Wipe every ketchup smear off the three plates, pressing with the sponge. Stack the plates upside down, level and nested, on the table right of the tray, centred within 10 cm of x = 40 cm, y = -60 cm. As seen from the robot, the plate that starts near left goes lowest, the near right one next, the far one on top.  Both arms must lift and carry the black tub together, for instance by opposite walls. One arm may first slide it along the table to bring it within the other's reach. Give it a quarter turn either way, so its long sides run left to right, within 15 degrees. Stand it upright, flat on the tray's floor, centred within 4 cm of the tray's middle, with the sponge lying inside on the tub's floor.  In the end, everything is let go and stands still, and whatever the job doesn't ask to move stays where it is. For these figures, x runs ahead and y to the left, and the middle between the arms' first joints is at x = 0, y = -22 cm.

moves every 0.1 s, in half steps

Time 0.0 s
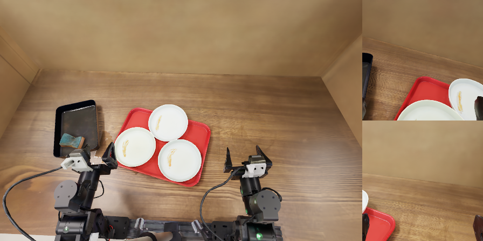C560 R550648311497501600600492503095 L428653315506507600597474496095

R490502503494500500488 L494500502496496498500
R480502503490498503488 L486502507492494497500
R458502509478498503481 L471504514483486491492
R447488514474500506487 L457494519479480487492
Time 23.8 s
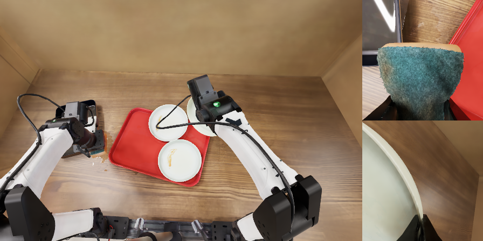C560 R538643351542565563569432525003 L417676322496598520597500522040

R573500511504482464498
R575504511503482462498
R575506515503482462498
R569508511500484464498
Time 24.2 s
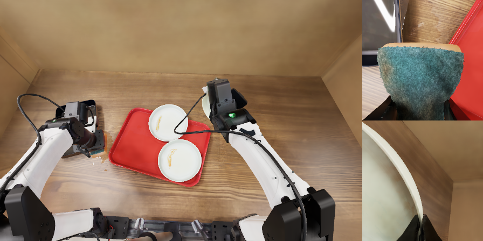C560 R551640355548551571556420519003 L417676322496598519597500522040

R571512511499482462498
R571514515503480462498
R563518512500480464498
R559526514496478464498
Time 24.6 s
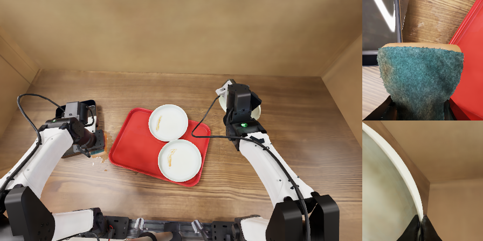C560 R565639358554535577541410512003 L417676322496598519597500522040

R557526520500474464498
R551528519500476468498
R549540521496474466498
R546550527496474464498
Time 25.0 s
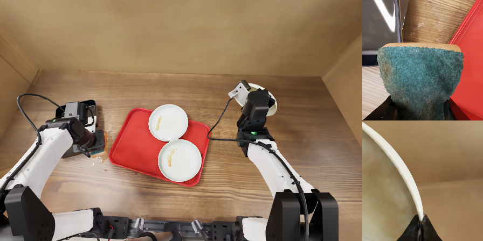C560 R578636360555517582526403502003 L417676322496598519597500522040

R544560531494474466498
R532572528488474471498
R522568527490474475498
R514558523493476478498
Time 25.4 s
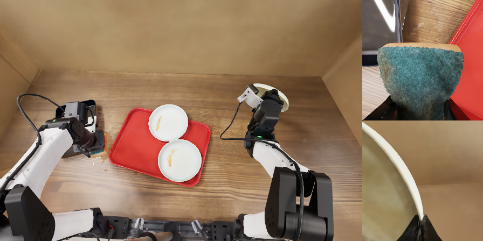C560 R588639363553506584512401499003 L417676322496598519597500522040

R507556520491478483498
R501552518491480485498
R497546516493482488498
R497546514491484491498
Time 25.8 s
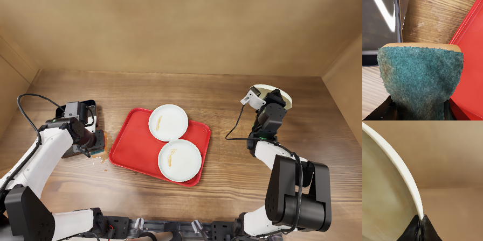C560 R591641364550501586506400498003 L417676322496598519597500522040

R499546510491486491498
R501544510493486490498
R501546510493486490498
R497548510491486493498
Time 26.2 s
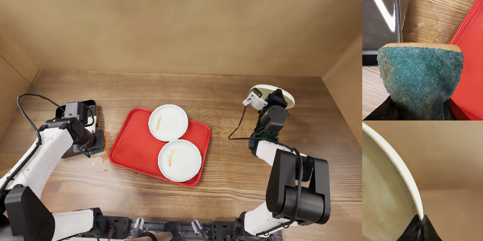C560 R594642365549498587502400496003 L417676322496598519597500522040

R491544509492488495498
R486538507492488497498
R486536505492488497498
R488536505492490497498
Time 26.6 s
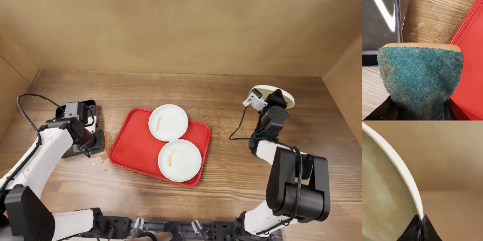C560 R594643366548497588501400496003 L417676322496598519597500522040

R488536503492490497498
R490532503492492499498
R494518502496494498498
R498504502
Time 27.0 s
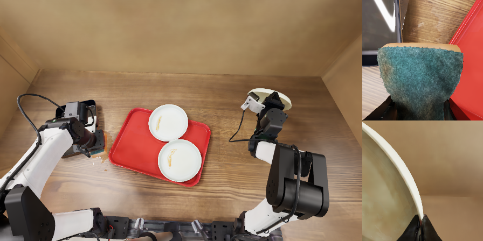C560 R592648366544500590500400500003 L417676322496598519597500522040

hold
hold
hold
R500510498
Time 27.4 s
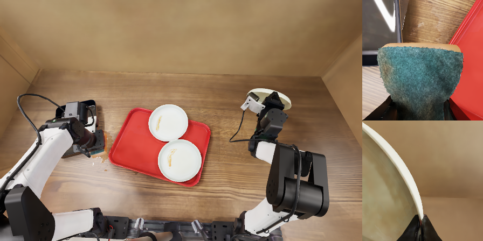C560 R592648366544500590500400500003 L417676322496598519597500522040

R500518498
R498538498
R498550500
R498554500
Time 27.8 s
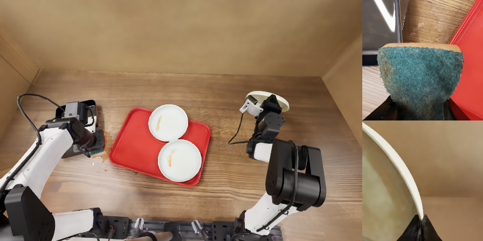C560 R592653366544499590500400499003 L417676322496598519597500522040

R496548500
R496530500498502502514
R498516500498502502506
R498510500498502502526
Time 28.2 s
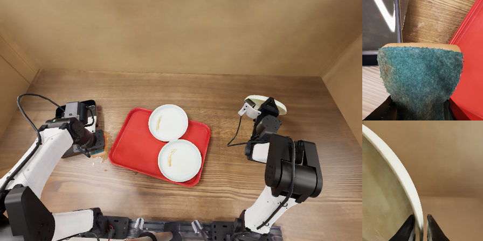C560 R592657366544499590500400499016 L417676322496598519597500522040

R498504500498500502521
R498498494498500502519
R493494490498500502509
R484496473496500502505
